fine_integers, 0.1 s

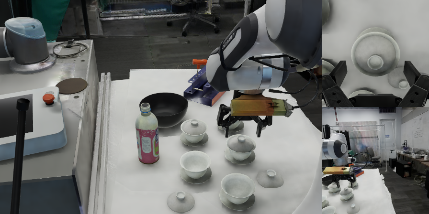R 566 32 89, 1 1 -100, 4 -100 -1, 85. Camera -253 203 732, 83 6 -55, 5 -100 -4
56586,3187,8901,-31304,-578,-164,8512

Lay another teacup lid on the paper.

56689,3363,8886,-31361,-593,19,8498
